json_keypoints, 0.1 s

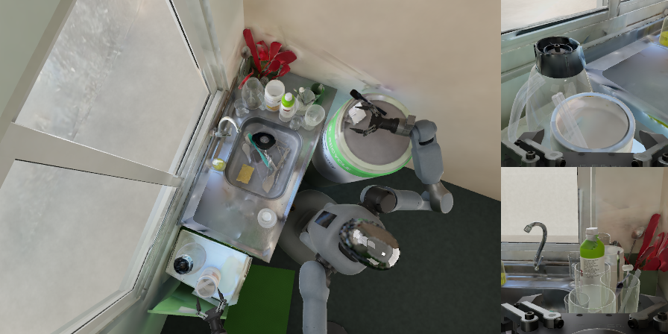R 300 -444 267, 89 40 -24, 40 -91 -1, 103. L 281 607 148, 78 -34 -53, -40 -92 0, 102. Camera 391 141 1454, 10 -9 -99, -76 -66 -1
{"right": {"points": [194.1, -491.6, 295.7, 275.6, -387.9, 267.4, 325.4, -500.5, 266.0]}, "left": {"points": [187.0, 647.8, 211.2, 256.1, 551.0, 147.8, 304.9, 663.1, 147.9]}}

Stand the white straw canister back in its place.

{"right": {"points": [194.1, -491.6, 295.7, 275.6, -387.9, 267.4, 325.4, -500.6, 266.0]}, "left": {"points": [204.8, 638.9, 199.9, 272.9, 541.3, 136.4, 322.8, 654.0, 136.2]}}
